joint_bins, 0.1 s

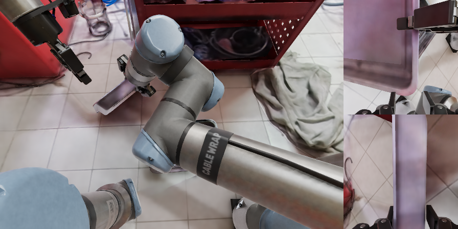R joints -27 -88 -110 -43 82 103, 415 136 305, 34 37 -86, -58 -64 -51, 46. L joints -67 -86 -85 -127 78 68, 369 249 389, -34 -37 -86, -58 -64 50, 40. Camera 75 2 768, 44 1 -90, 0 -100 -1

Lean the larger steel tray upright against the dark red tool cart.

118 122 147 101 132 134 18 129 128 130 127 128 129 115
